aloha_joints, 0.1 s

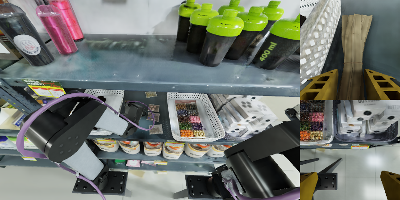R joints -79 68 73 -89 -27 -79, 110 -395 222, 46 0 -89, 2 -100 1, 93. L joints -28 94 25 19 -37 -20, 325 172 13, 73 29 -62, 20 -96 -21, 36. Camera -57 27 584, 67 2 -74, 4 -100 0
[-0.484, 1.643, 0.441, 0.326, -0.640, -0.346, 0.39, -1.374, 1.190, 1.269, -1.549, -0.472, -1.373, 1.00]

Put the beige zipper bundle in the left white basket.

[-0.490, 1.595, 0.428, 0.297, -0.619, -0.334, 0.00, -1.374, 1.190, 1.269, -1.549, -0.472, -1.373, 1.00]
